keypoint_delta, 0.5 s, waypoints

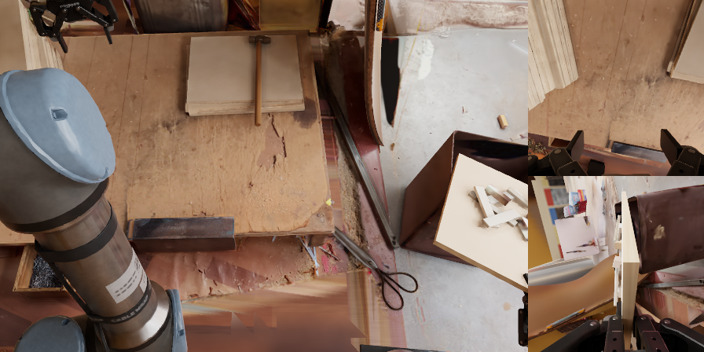R 452 676 160, 1 30 95, -18 94 -29, 12. L -357 616 632, 6 98 -20, 96 0 28, 87. Camera 909, 1 88 47, 100 -1 0

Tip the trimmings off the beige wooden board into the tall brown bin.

R515416529490557482490531482 L501499500498501498498500500
